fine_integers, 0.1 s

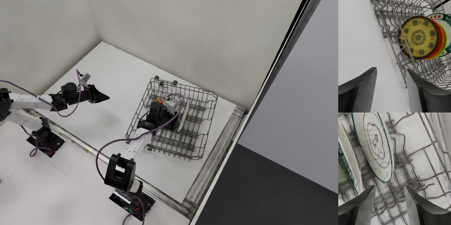R 390 -307 182, 80 -28 -53, -16 -95 25, 41. L 325 108 178, 87 -44 -24, -17 -72 68, 41. Camera -151 -598 1257, 45 28 -85, 53 -85 0
39000,-30661,18232,25144,-405,13162,4062,32512,10789,17752,20083,3079,12979,4136

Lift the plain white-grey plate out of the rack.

40803,-31427,16809,25256,-567,12500,4015,32511,10790,17748,20085,3079,12977,4011
